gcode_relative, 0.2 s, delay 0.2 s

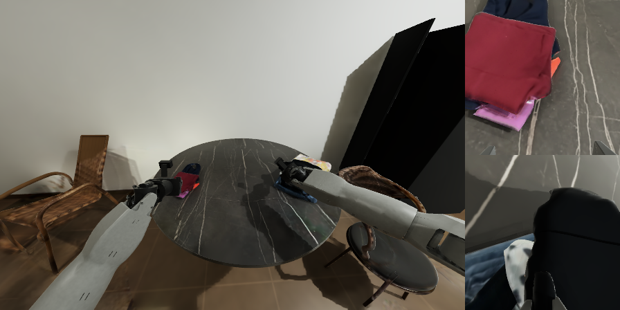R 837 -247 120, 86 -6 -51, 32 -72 62, 10. L 643 324 201, 87 -1 -49, 0 -100 1, 50. Base. Camera 149 62 608, 88 1 -47, 1 -100 -1

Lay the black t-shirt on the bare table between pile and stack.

T1 G91 G1 X-0.8 Y3.3 Z15.0 A1.6 B1.4 C0.6 S0.0
T2 G91 G1 X0.0 Y0.0 Z0.0 A0.0 B0.0 C0.0 S49.7
